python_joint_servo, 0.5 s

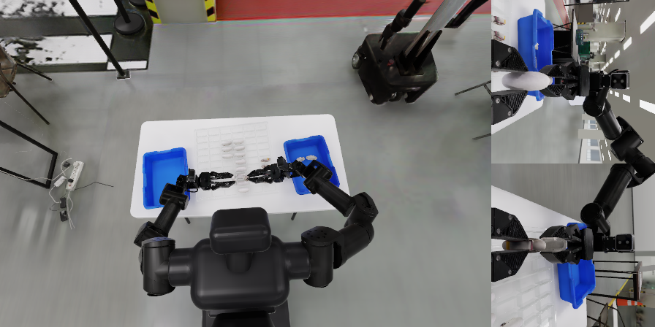R joints -36 -53 63 -89 -40 -11 52, 386 -61 176, -1 93 -35, 100 0 -2, 12. L joints -18 27 -34 -64 32 -26 -74, 384 27 165, 2 -100 0, -100 -2 0, 22. Camera 6 -22 1328, 37 -2 -93, -5 -100 0
right.servo_j([-0.633, -0.924, 1.096, -1.545, -0.694, -0.196, 0.902])
right.gripper.move(0.012)
left.servo_j([-0.316, 0.463, -0.599, -1.111, 0.555, -0.447, -1.288])
left.gripper.move(0.022)

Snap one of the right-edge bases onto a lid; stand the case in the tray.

right.servo_j([-0.559, -0.767, 1.069, -1.314, -0.772, -0.420, 1.001])
right.gripper.move(0.000)
left.gripper.move(0.000)
